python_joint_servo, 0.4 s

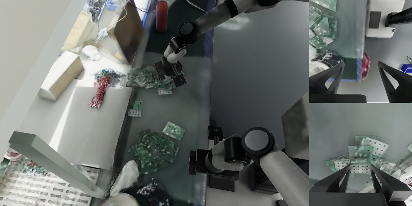R joints -51 43 -66 -78 -30 -9 -58, 485 -213 36, 7 2 -100, 79 61 7, 53. L joints -54 74 -75 -141 -6 59 -57, 295 192 140, -3 2 -100, -100 -4 3, 89. Camera 435 379 821, 9 -50 -86, -98 -18 0
right.servo_j([-0.881, 0.756, -1.144, -1.368, -0.518, -0.149, -1.019])
right.gripper.move(0.053)
left.servo_j([-0.934, 1.286, -1.310, -2.458, -0.100, 1.027, -1.002])
left.gripper.move(0.089)

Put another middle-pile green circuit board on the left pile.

right.servo_j([-0.979, 0.789, -1.187, -1.524, -0.462, -0.121, -1.108])
right.gripper.move(0.040)
left.servo_j([-0.937, 1.279, -1.305, -2.454, -0.100, 1.029, -1.008])
